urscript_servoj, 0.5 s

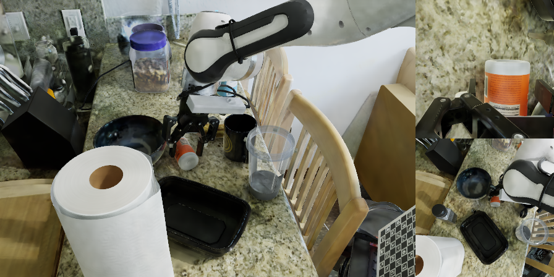R joints -11 20 5 -105 23 124 19, 643 -5 29, 6 35 -93, 64 70 31, 72. Camera 321 582 628, 31 -71 -63, -91 -41 0
servoj([-0.1987, 0.3569, 0.0812, -1.8271, 0.4093, 2.1615, 0.3335])
rq_move(46)

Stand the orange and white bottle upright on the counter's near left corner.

servoj([-0.1979, 0.3460, 0.0902, -1.8587, 0.4117, 2.2046, 0.3392])
rq_move(161)
